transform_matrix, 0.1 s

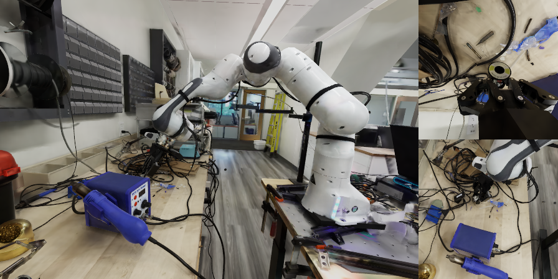R 716 -123 34, 40 30 -87, -56 83 3, 39. Camera 417 566 361, 2 -98 -19, -100 -3 5
matrix: -0.725 -0.563 0.396 0.716 -0.479 0.826 0.298 -0.123 -0.494 0.026 -0.869 0.034; gripper: 0.039

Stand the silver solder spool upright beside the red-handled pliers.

matrix: -0.790 -0.432 0.435 0.677 -0.373 0.902 0.217 -0.093 -0.487 0.009 -0.874 0.072; gripper: 0.000
